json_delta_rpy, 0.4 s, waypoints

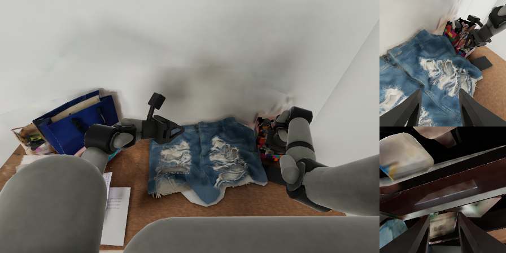R 558 -294 46, 24 -1 -97, -39 -92 -9, 31. L 499 99 240, 46 -79 -41, -74 -60 31, 41. Base. Camera 62 60 687, 70 0 -71, 0 -100 0

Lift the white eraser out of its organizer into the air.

{"right": {"position": {"x": 0.0, "y": -4.2, "z": 1.3}, "rotation": {"roll": -0.4, "pitch": -0.1, "yaw": -0.1}}, "left": {"grip": 0.47}}
